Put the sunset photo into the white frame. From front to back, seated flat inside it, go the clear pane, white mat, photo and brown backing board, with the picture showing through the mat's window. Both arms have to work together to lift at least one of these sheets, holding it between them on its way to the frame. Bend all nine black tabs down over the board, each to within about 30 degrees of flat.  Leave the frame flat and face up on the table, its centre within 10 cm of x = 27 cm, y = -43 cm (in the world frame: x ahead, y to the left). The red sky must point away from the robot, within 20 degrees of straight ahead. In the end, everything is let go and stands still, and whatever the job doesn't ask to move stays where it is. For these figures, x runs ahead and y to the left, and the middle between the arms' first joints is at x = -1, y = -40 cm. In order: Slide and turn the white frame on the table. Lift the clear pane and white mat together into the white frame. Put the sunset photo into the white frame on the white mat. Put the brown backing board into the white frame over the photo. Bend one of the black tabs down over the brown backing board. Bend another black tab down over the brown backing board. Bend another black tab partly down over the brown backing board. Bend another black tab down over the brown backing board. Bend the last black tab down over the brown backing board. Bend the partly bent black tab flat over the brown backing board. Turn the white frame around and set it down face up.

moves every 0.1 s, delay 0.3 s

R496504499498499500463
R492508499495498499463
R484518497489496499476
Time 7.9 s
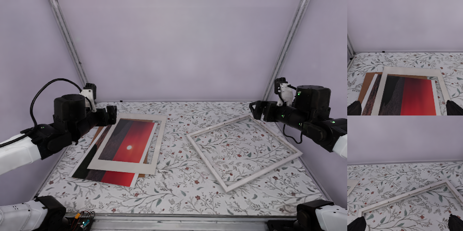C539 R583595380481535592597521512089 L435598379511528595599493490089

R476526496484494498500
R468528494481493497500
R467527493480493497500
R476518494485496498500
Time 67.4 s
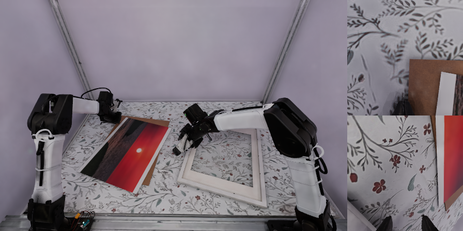C539 R511653386454583532436444552031 L419660434506581559598505483000

L546503493498514497500
L543503493498513497500
L540503492498513497500
L539503491498513497500
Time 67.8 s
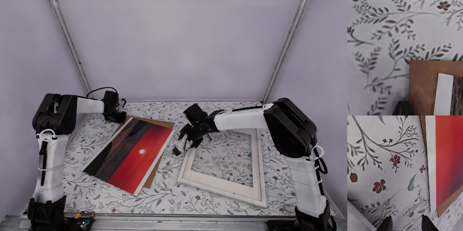C539 R511653386454583532436444552031 L426660435510581558597505477000

L538503491498512498500
L538503491498512498500
L539503491498512498500
L537503490498512498500
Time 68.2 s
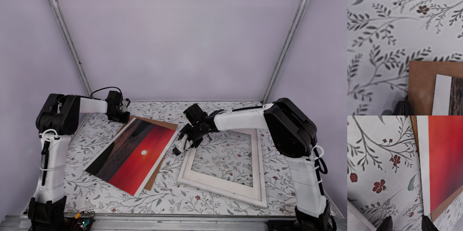C539 R511653386454583532436444552031 L430660435512580558596505473000

L534503490498511497500
L529501491498510497500
L524500492497509497500
L521496494498509497500
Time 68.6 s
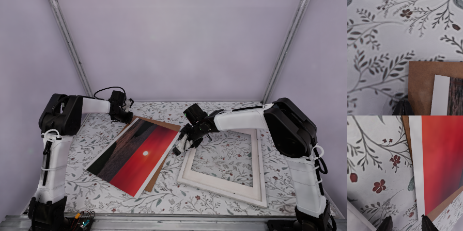C539 R511653386454583532436444552031 L435660435514580558595505469000

L518491494498509497500
L517484495498509497500
L516477495499508497500
L515473497500507497500
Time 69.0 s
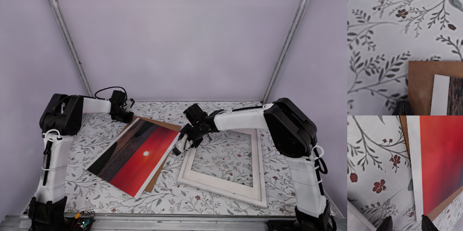C539 R511653386454583532436444552031 L435660435515581556595505468000

L514471500502506497500
L515471502504506497500
L515471504505506497500
L515471506506506497500
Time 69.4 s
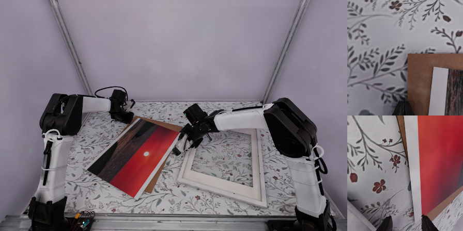C539 R511653386454583532436444552031 L436660432516584551594503466000

L515470507507506496500
L515471508507505496500
L515470508508505496500
L514471508508505496500
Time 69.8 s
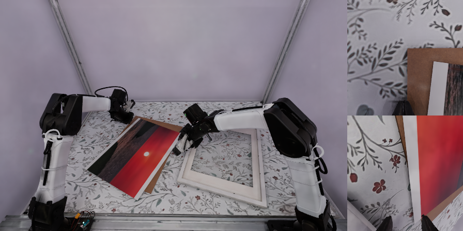C539 R511653386454583532436444552031 L436660431516586549594503465000

L512472509508504497500
L510473509508503498500
L508476509507502498500
L503482509506500499500
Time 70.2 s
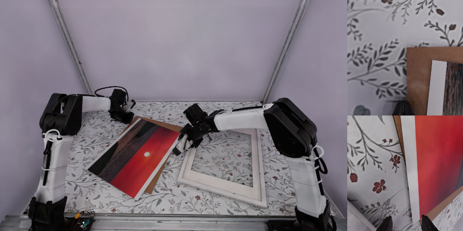C539 R511653386454583532436444552031 L437659431519586548593501462000

L498491507504499500500
L495500504
L494505501
L495506500
